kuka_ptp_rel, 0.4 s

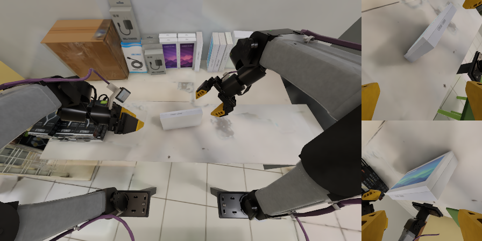R joints 7 109 92 -76 -39 35, 330 -83 151, -12 62 -77, -51 -71 -49, 75. L joints 15 89 62 -67 52 50, 271 169 144, 15 -78 -61, -59 -57 58, 92. Camera 84 3 525, 43 2 -90, 1 -100 -2

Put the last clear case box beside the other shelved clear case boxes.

R: PTP_REL {A1 1.51, A2 2.07, A3 4.10, A4 -3.74, A5 3.73, A6 38.44}
R: GRIP(87.6)
L: PTP_REL {A1 0.05, A2 -0.06, A3 0.02, A4 -0.17, A5 0.00, A6 0.16}
L: GRIP(93.0)
